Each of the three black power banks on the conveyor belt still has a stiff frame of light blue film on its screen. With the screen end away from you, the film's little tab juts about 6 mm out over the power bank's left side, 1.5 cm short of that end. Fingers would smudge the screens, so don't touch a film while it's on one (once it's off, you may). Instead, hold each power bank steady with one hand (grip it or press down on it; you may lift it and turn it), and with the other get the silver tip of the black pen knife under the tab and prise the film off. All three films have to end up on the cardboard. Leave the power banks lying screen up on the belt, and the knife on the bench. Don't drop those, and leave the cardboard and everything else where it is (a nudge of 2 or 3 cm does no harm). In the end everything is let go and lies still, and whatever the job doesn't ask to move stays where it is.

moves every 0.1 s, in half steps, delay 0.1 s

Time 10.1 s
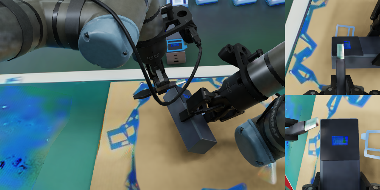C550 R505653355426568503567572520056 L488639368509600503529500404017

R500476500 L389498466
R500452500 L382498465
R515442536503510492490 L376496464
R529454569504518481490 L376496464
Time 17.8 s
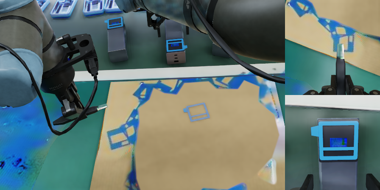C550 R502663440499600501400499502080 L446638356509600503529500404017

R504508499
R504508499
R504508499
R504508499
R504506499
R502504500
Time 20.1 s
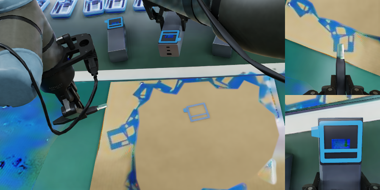C550 R502649427510599495408511538056 L446638356509600503529500404017

R488488380487596477490
R488490379483598480490
R486490379480596483490
R484490379476598487490
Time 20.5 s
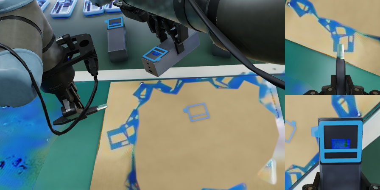C550 R500649406515596477448528581056 L446638356509600503529500404017

R484492379474596489490
R484492381473598495490
R487492383474596499490
R487490383474598503490
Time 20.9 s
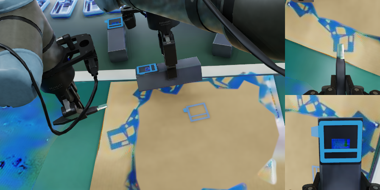C550 R497649384498590456504544590056 L446638356509600503529500404017

R484490381473598508490
R485490383475598511490
R483490385476596515490
R485490387480596519490 L516508486
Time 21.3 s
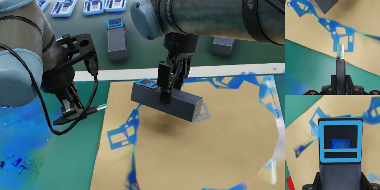C550 R494648362464581454550559564056 L446638356509600503529500404017

R485492389483596522490 L531516472
R487502397488580520490 L555526459
R488512409492564517490 L567528459
R489524431495536511490 L573522470
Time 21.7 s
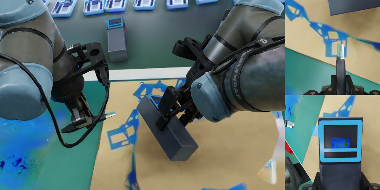C550 R492649344435572474566570527056 L454642350509600503529500404017

R493530446497520506490 L565514485
R493518475 L555506501
R496510486 L549502508
L529500508
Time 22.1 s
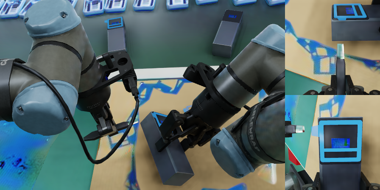C550 R491653337431570479567572520056 L465644348509600503529500404017

L513498504
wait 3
L508502503
L517504506
L521504505
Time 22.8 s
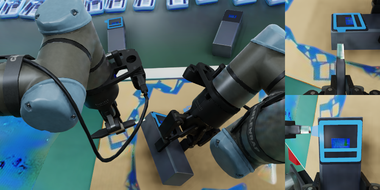C550 R491653337431570479567572520056 L468645349509600503529500404017

L517500506
L515494504
L515490506
L544472512
